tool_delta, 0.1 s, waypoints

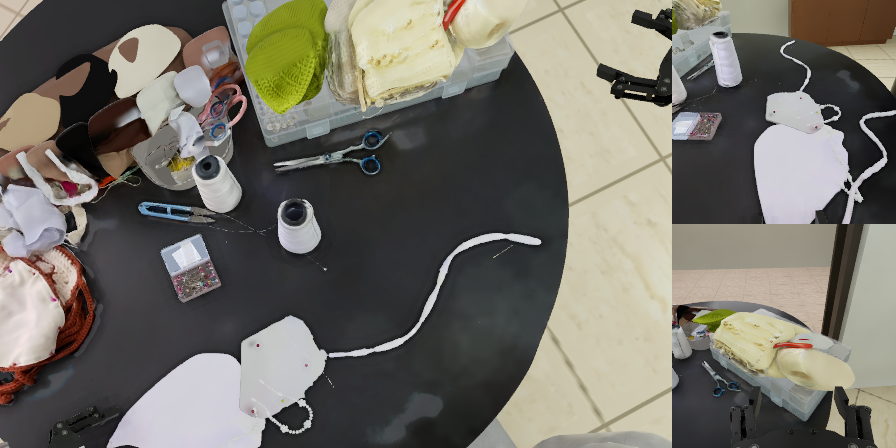R 312 696 413, -79 26 55, 57 -1 82, 70. L -262 918 14, 74 51 43, 50 1 -87, 51. Camera 943, 0 96 29, 100 0 0

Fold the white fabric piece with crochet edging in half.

L491500505499500501499
